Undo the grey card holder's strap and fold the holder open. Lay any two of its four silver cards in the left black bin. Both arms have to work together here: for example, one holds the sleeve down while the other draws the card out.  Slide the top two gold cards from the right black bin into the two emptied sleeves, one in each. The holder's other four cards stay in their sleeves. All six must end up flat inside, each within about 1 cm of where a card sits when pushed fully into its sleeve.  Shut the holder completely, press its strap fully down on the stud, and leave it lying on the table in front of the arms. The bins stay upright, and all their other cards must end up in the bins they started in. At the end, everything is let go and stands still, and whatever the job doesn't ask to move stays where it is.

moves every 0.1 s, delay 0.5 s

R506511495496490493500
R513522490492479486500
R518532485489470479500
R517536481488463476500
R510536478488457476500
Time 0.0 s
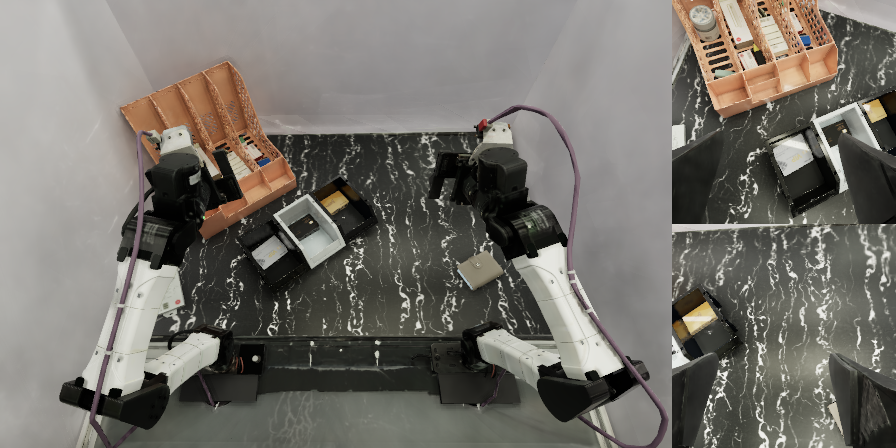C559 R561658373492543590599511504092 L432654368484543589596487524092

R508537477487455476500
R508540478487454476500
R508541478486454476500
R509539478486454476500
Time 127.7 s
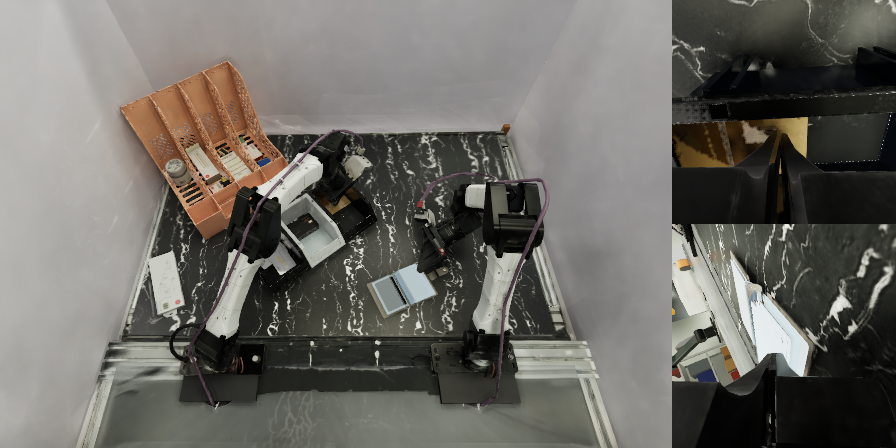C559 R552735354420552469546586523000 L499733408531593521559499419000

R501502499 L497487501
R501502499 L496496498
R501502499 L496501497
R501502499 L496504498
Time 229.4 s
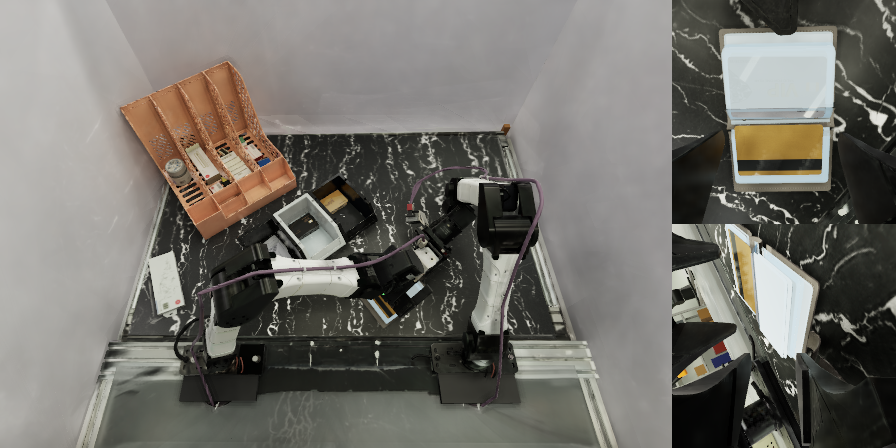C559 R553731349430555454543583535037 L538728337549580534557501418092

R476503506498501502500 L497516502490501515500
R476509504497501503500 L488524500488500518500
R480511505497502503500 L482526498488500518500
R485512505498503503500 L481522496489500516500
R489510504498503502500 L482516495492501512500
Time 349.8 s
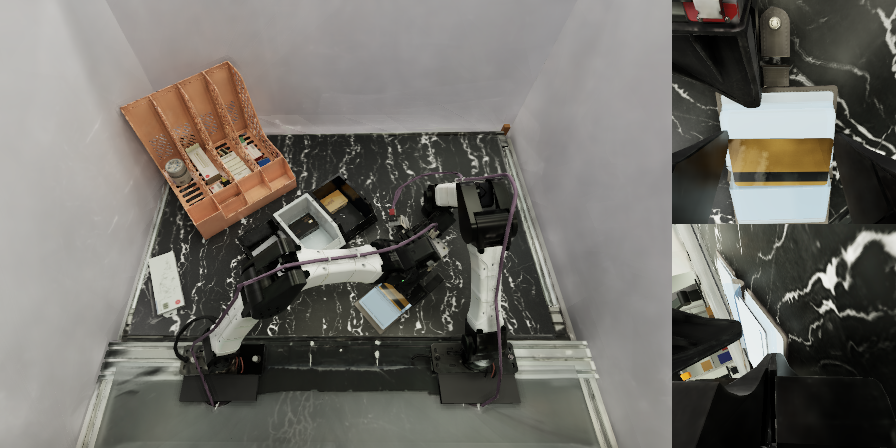C559 R542738350429550450539586532000 L544732342540586530562498421084

R501505501 L501496500
R501505501 L502495500
R501505501 L502495500
R501505501 L502495500
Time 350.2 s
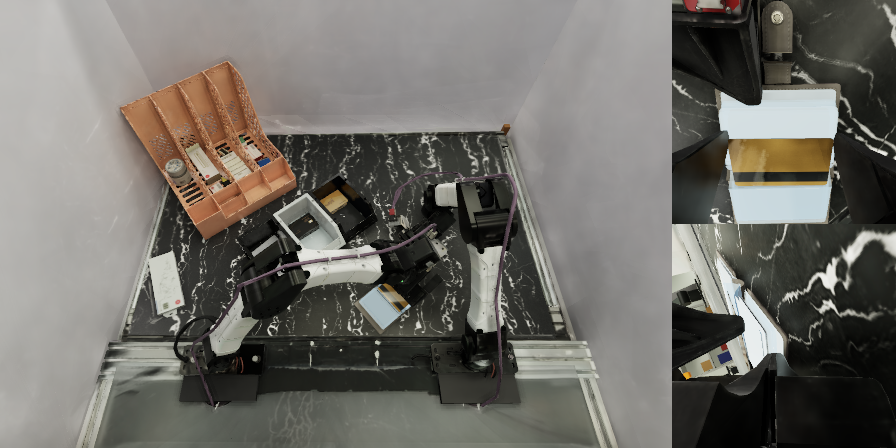C559 R542738350429550450539586532000 L543733341539587530563498422084

R501505501 L502495501
R501505501 L501495500
R501505501 L501496500
R501505501 L501496500
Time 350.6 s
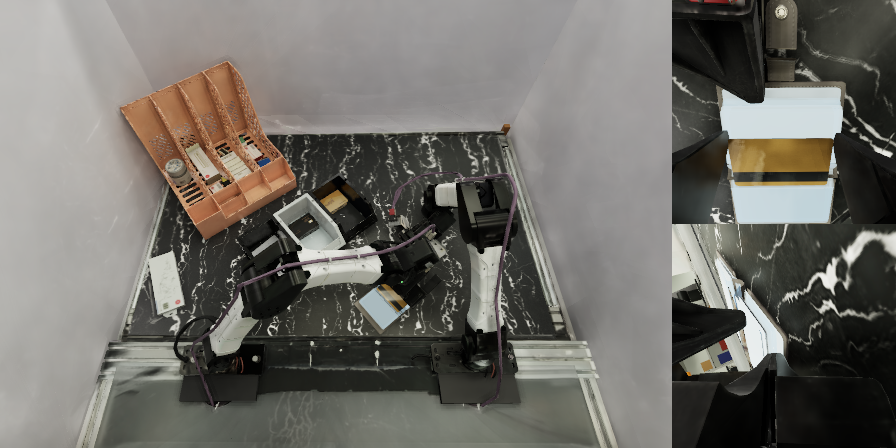C559 R542738350429550450539586532000 L543734342539587530563499422084

R501505501 L501497500
R501505501
R501505501
R501505501
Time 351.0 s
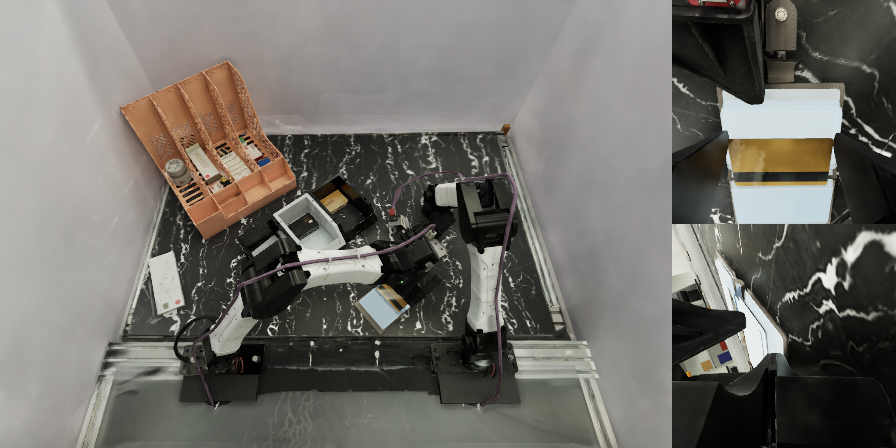C559 R542738350429550450539586532000 L543733342539587530563499422084

R501505501 L500500500501500499500
R501505501 L501500500502500498500
R501505501 L501500500502500497500
R501505501 L502500500502500497500
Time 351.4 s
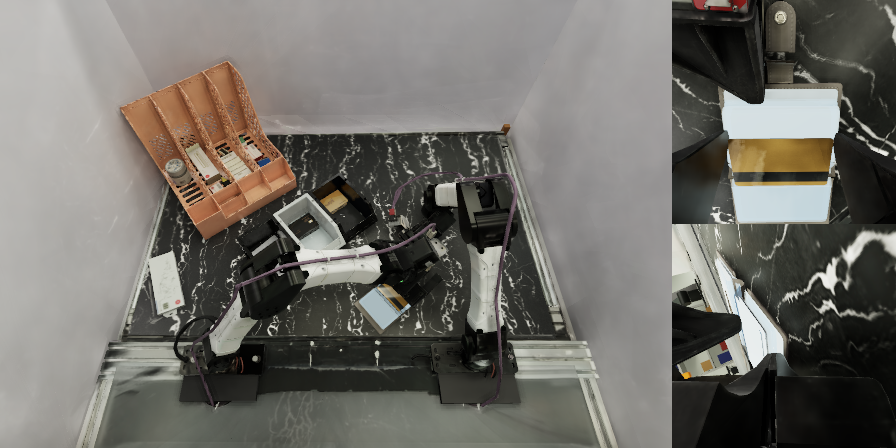C559 R542738350429550450539586532000 L543732342540586531563499422084

R501505501 L503499500502500497500
R501505501 L503499499502500497500
R501505501 L502500499503500497500
R501505501 L502500498503501497500
R501505501 L502500499502501497500
R501505501 L503499500
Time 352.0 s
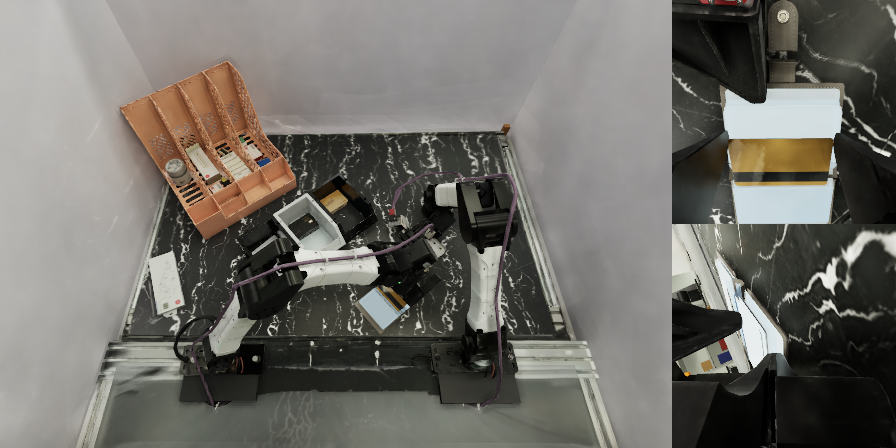C559 R542738350429550450539586532000 L543732342541585532563498423084

R501505501 L502499501
R501505501
R501505501
R501505501
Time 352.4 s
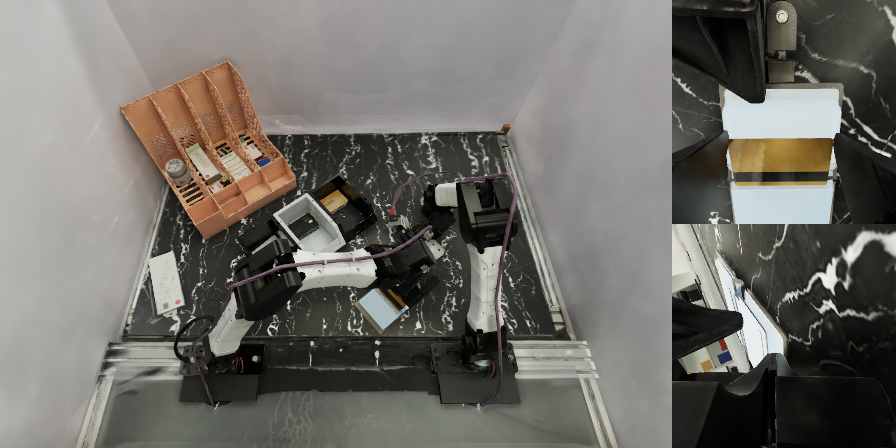C559 R542738350429550450539586532000 L543733341544583534563498422084

R501505501
R501505501
R501505501
R501505501
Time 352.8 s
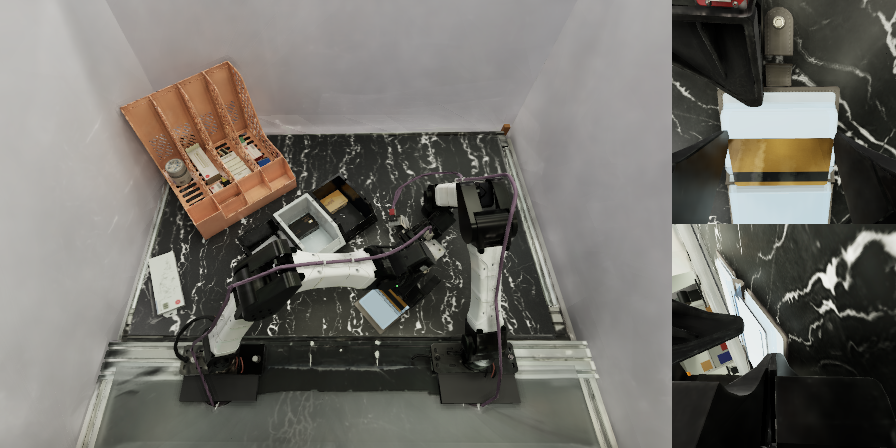C559 R542738350429550450539586532000 L544732342545582534563498422084

R501505501
R501505501
R501505501
R501505501
R501505501
R501505501 L499501499
R501505501 L499500499
R501505501 L498500498500500501500
R501505501
R501505501
R501505501
R501505501
R501505501
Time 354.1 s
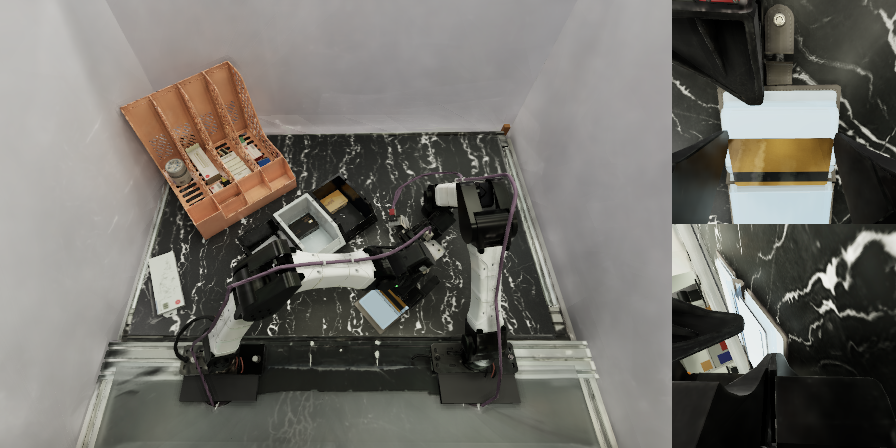C559 R542738350429550450539586532000 L543733342545583534563498422084

R501505501
R501505501
R501505501
R501505501
R501505501
R501505501
R501505501
R501505501
R501505501
R501505501
R501505501
